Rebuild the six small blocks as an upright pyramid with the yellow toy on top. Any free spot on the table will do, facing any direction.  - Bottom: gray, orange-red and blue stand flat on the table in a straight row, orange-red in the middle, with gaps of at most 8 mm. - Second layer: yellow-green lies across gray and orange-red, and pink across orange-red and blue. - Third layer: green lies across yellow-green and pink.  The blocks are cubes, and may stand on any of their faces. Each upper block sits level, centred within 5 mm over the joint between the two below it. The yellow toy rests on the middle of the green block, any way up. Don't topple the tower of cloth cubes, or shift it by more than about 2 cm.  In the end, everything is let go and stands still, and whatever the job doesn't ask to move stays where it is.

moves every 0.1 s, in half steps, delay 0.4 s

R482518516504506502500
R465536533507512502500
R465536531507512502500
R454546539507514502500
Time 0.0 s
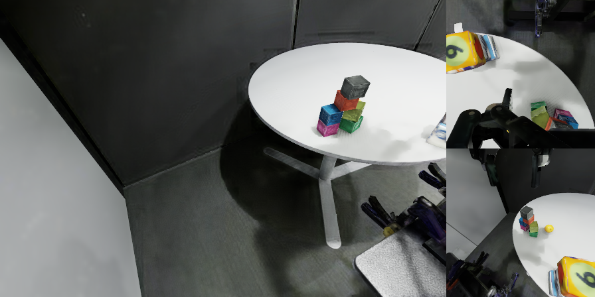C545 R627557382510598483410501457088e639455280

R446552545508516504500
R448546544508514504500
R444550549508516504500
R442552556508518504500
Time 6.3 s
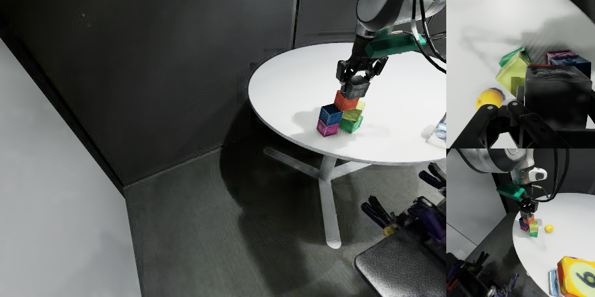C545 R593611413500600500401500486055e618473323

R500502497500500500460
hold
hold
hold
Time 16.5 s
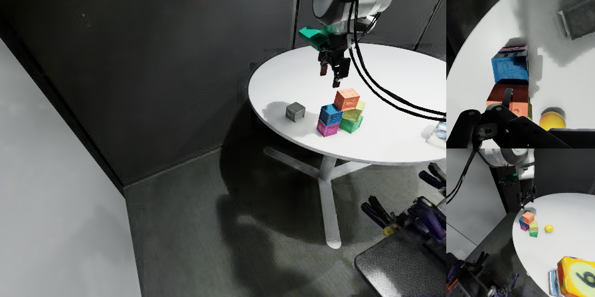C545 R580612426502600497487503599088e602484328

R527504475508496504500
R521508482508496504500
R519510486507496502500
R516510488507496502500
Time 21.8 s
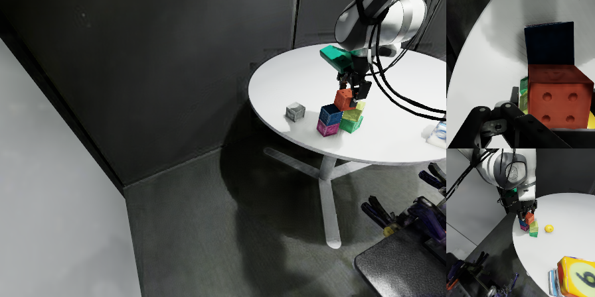C545 R592624417500600500488500599065e604482328

R502502499500500500460
R502502499500500500460
R502502499500500500460
hold
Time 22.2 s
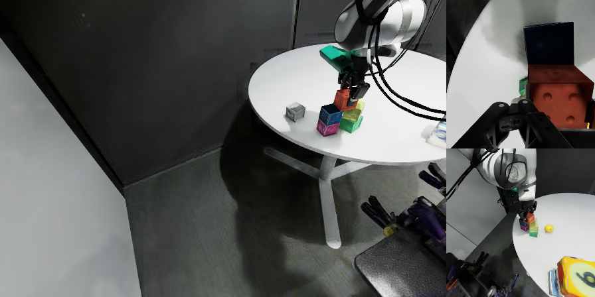C545 R592624417500600500488500599049e604482328

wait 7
R498474507499492498490
R494448512500484500490
R481450539499480498490
R471458559499478498490
R464470572496480498490
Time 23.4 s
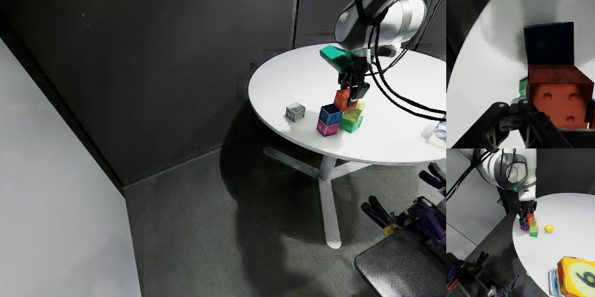C545 R592624417500600500487500599049e604482328

R459488583496480498490
R457506589495480496490
R456514592496480495490
R456524592496480495490
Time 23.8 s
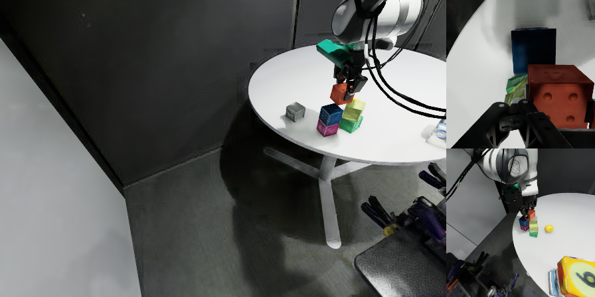C545 R589619424499600502478498597049e604484330

R455532590496478495490
R455536588495478496490
R460550574496480495490
R465564563496480495490
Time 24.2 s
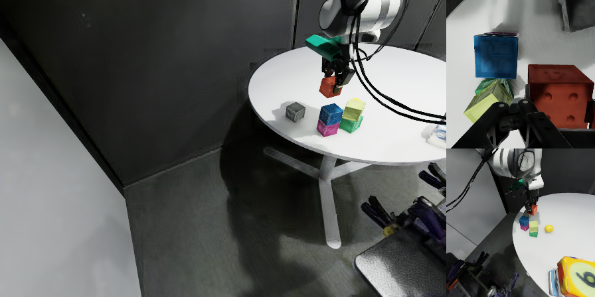C545 R582621436498600502469497595049e602492336

R469572553496480495490
R473576537496478495490
R480570527496478495490
R486554518496480495490
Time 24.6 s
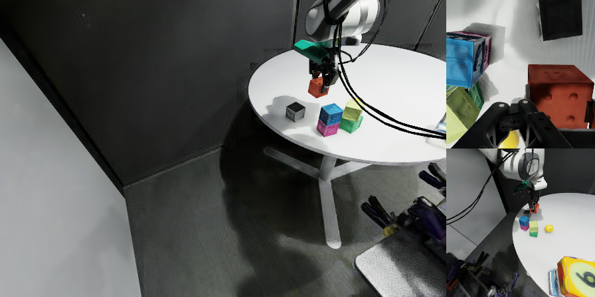C545 R577629446498600502460498592049e601505343

R484540512498486497490
R484524509498492497490
R485510506499494496490
R485504506
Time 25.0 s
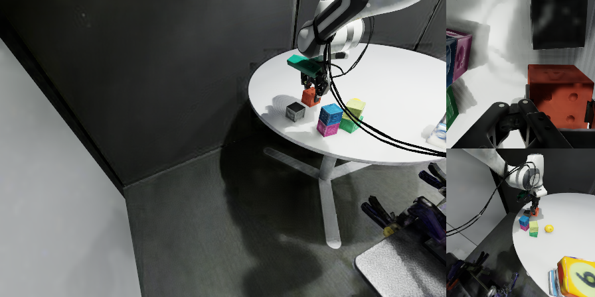C545 R574642449499600501451499587049e600517347

R486502505
R488502504
R487502502
R487502502
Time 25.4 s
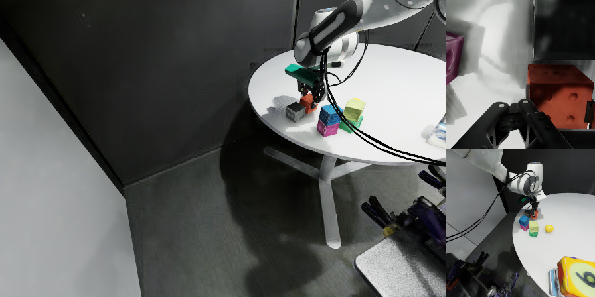C545 R572648449499600500449499586049e600523348

R487498502
R488496504
R488494504
R488494504
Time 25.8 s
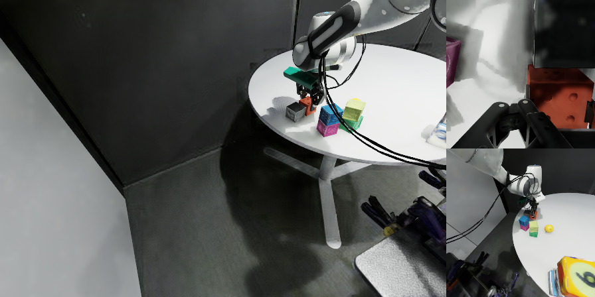C545 R571650448498600499448500585049e600525349

R488494504
R488494504
R488494504
R488494504
R488494504
R488494504
R488494504
R488494504
R492492503
R498490501
R501488502
R501488502
R501488502
R497490502
R491490504
R485492506
R485492506
R485492506
R486492505
R488492504
R491492504
R497492502
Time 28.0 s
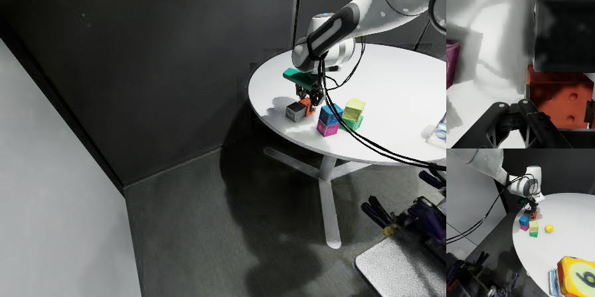C545 R571651448499600499448500585049e600526349

R503494500
R506494498
R506496498
R506498498
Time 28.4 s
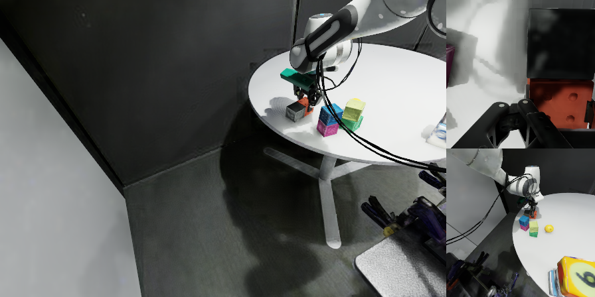C545 R568650449500600501447499585049e599527348

R506498498
R504498499
R504498499
hold
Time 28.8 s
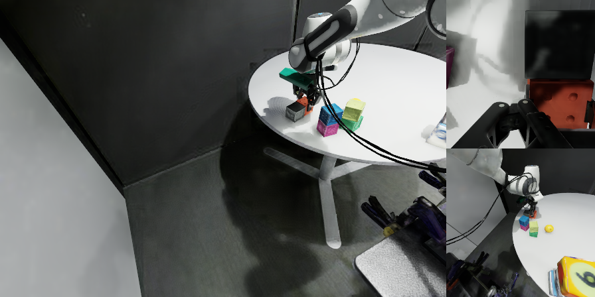C545 R569650449500600500447500585049e599527348

hold
hold
hold
hold
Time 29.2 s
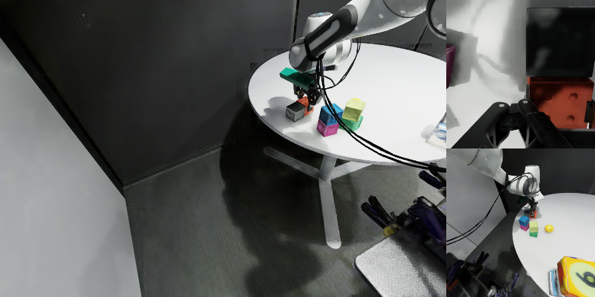C545 R569650449500600500448500585049e599527348

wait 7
R500498497500500500526
R500498497500500500526
R500498497500500500526
R499498498500500500519
R500498497500500500510
hold
hold
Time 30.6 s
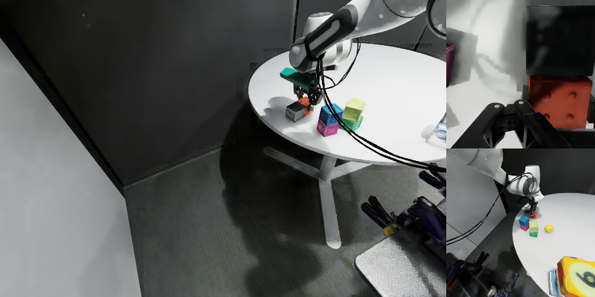C545 R569650449500600500448500585065e599527348

hold
hold
hold
hold
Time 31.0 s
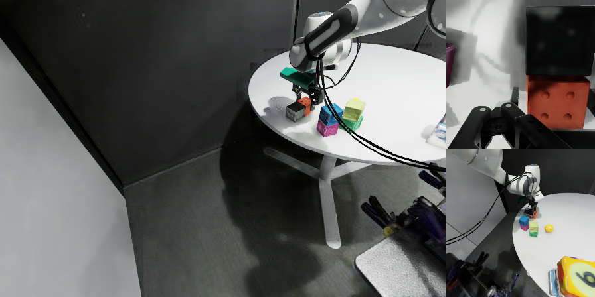C545 R569650449501600500448500585075e599527348

hold
R498470501501506502514
R498442501501510502514
R500398493501516502511
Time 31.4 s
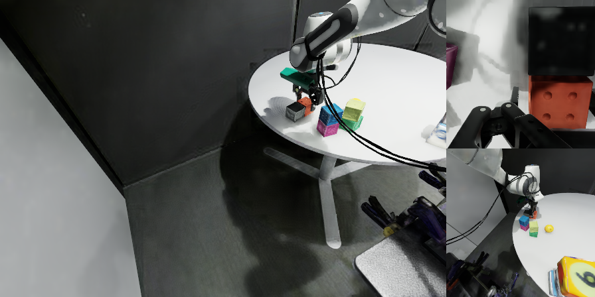C545 R569650448501600500448501585075e599526348

R501364484498520501500
R508352454497522502500
R516350431497524502500
R524394405497522502500
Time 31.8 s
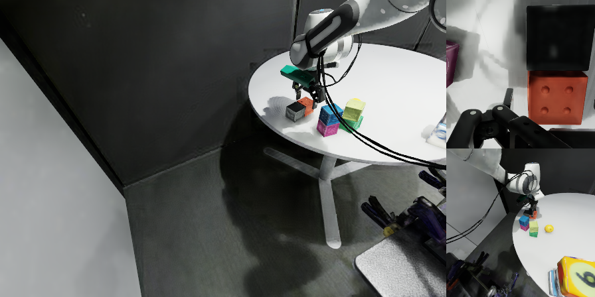C545 R570644450501600501449499586088e599521347

R530436389494520502500
R532470382497518502500
R524492415500514503500
R523512423502514503500
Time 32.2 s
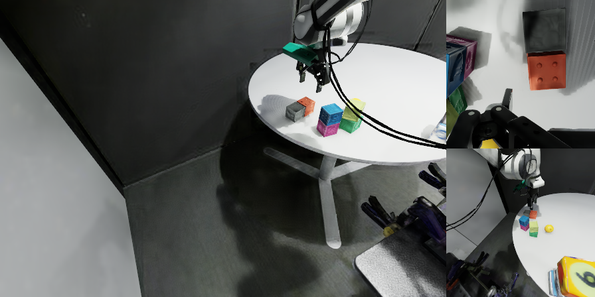C545 R571623446501600502457499590088e599505341

R520520433504514502500
R518526440507512502500
R515522449507512502500
R506512468507510502500
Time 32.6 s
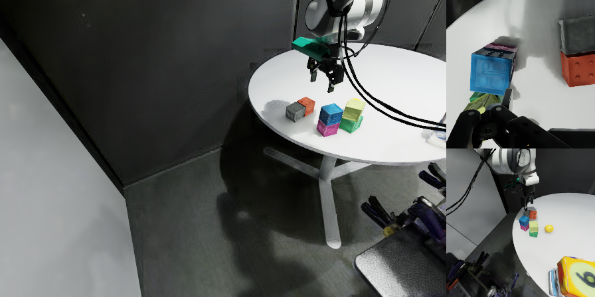C545 R576620430501600497463503593088e600491334

R503508478505510504500
R500504487505510504500
R498506491507510502500
R496506495507510502500
